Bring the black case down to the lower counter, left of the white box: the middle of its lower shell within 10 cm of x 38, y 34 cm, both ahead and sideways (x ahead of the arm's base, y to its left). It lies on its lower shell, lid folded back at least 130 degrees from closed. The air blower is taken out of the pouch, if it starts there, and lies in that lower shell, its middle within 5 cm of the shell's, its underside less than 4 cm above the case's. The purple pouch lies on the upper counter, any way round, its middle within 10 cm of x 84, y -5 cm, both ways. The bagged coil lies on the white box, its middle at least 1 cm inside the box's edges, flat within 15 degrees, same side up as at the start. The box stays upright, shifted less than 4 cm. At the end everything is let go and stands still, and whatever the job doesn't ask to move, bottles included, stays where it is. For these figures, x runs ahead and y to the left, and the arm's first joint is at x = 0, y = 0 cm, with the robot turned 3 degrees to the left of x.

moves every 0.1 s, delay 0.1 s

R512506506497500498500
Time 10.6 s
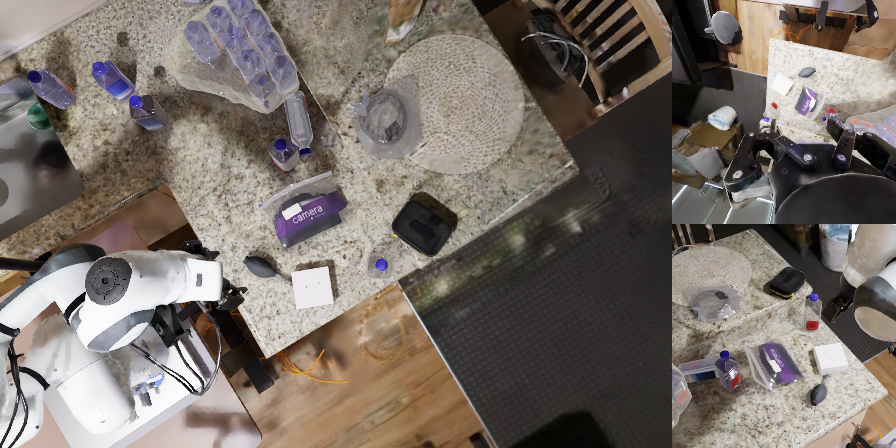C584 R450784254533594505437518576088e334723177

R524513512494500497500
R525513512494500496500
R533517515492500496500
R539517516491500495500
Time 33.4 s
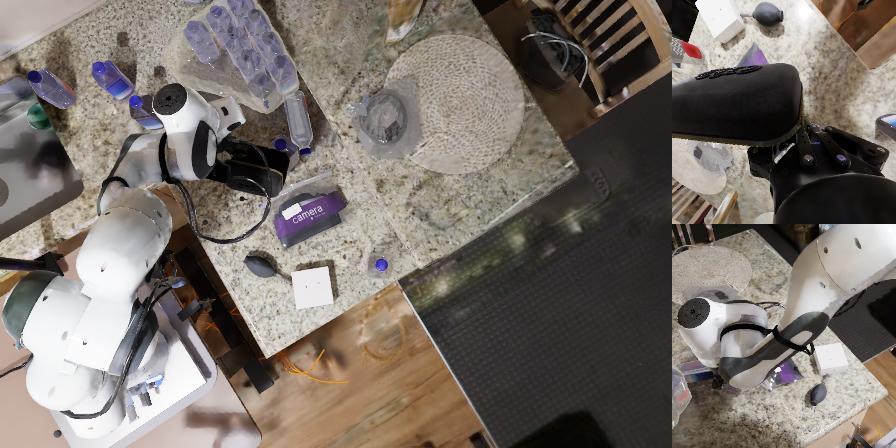C584 R439843328518598493406519527008e407715234

R462501498501498497493
R462501498501497497493
R462501498501497497493
R457502500501497497493
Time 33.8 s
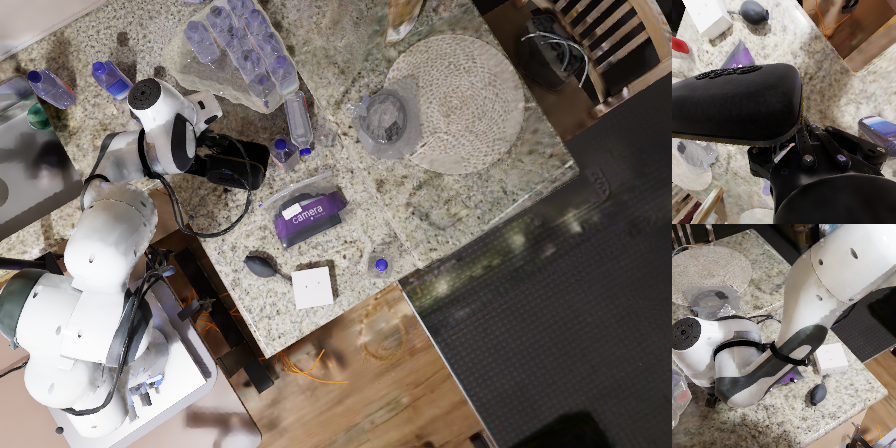C584 R427844331518598494405519523008e405715236

R465502498501498497493
R464506499501497496493
R464511499501497496493
R460515501501497497493
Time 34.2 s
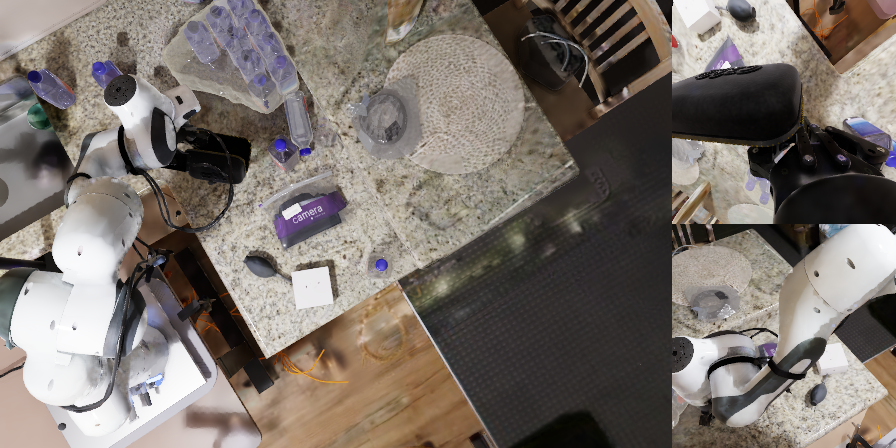C584 R415845334519598495404519519008e403715238

R467515499501498498493
R471523499501498498493
R475531500
R474539501501498498493
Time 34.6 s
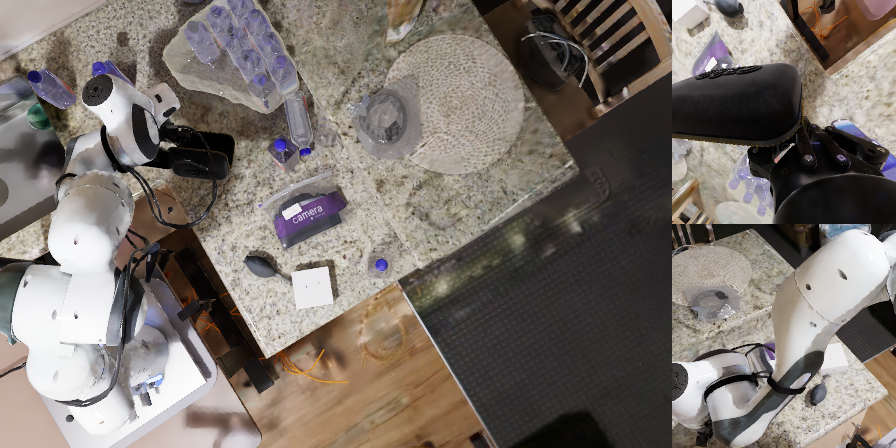C584 R405848336520598496403521516008e402717241

R479534502
R483538503
R488541505
R489546505
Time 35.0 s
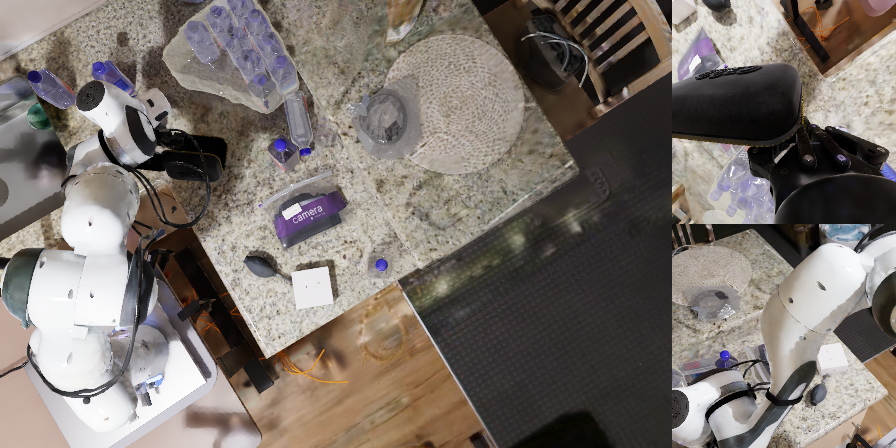C584 R399858336522598495403522514008e405721248

R490539504
R488541504
R489541504
R489542504
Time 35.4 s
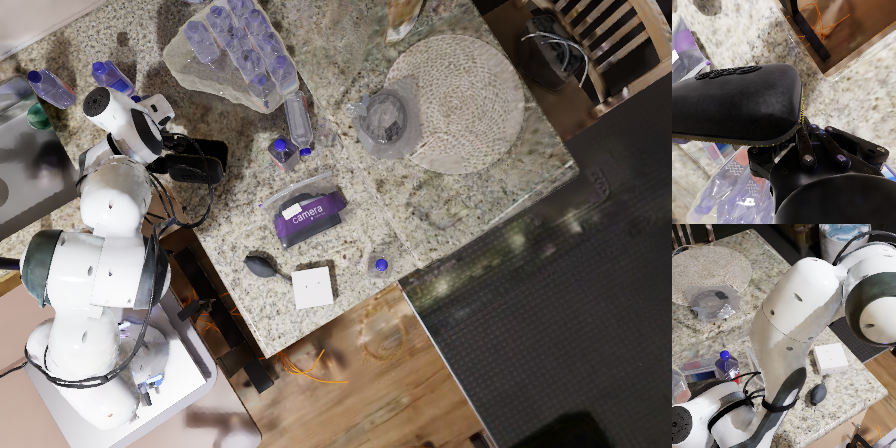C584 R398870336522597495403522514008e408728255

R489537503
R490533503
R491527503
R492523503503500501493
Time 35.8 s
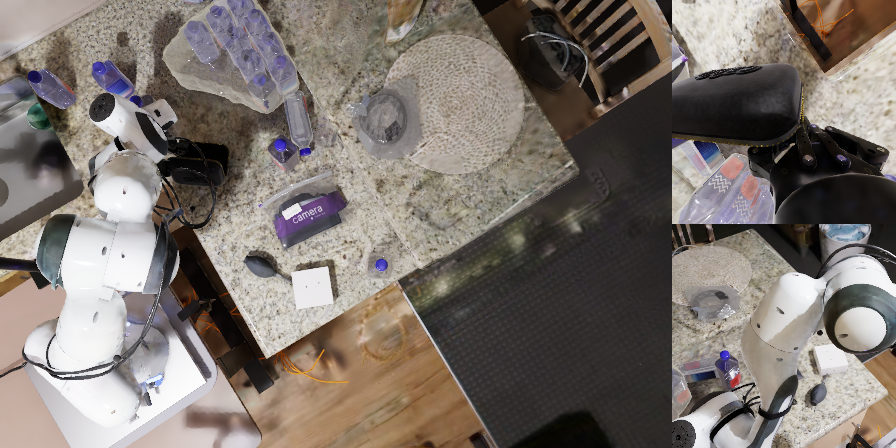C584 R396881337522597495404523514008e409734261

R492519502503500501493
R492515502503500501493
R492513501503500501493
R492511501503500501493
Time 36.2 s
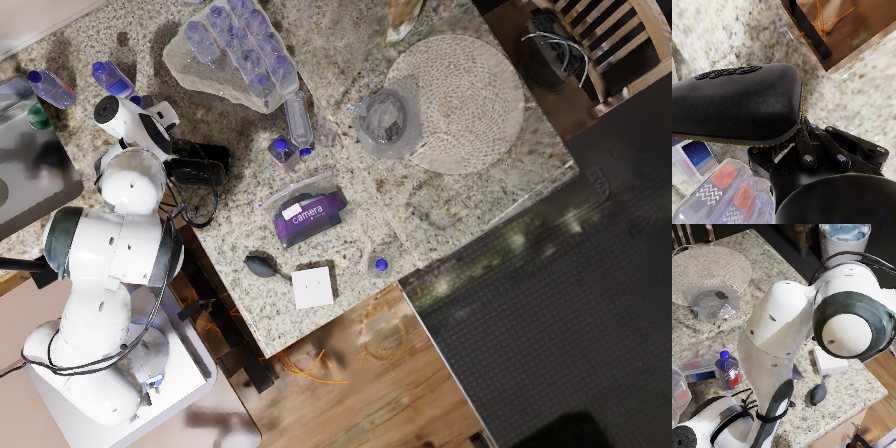C584 R396886337522597495403522513008e410738264

R492511500503500501493
R493511500503500501493
R493510499503500501493
R493507499503501501493
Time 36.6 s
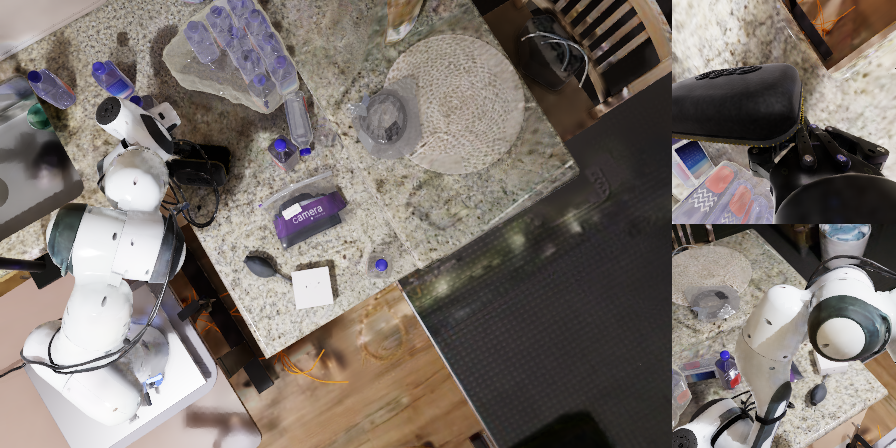C584 R396889338522597495403522513008e410740265

R493504499503501501493
R493502499503500501493
R493500499503500500493
R493500499503500500527
